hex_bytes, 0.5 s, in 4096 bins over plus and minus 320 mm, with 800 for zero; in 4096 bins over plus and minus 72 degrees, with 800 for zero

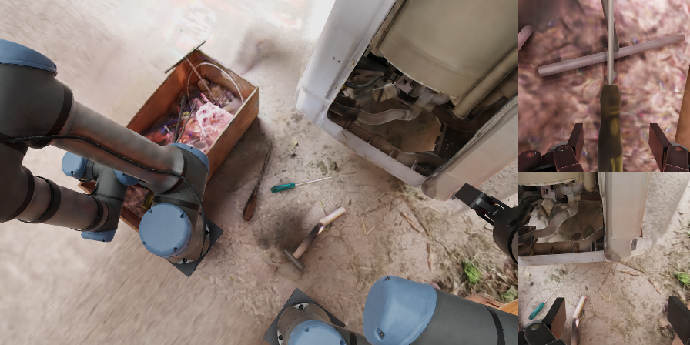R 392 561 82, 27 88 39, 80 2 -60, 88. L -369 1102 252, 33 94 5, 87 -28 -42, 61. Camera 1232, 0 97 25, 100 0 0

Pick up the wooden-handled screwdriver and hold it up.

8227B18538107F67FB0007FF8007FA8008008004FB
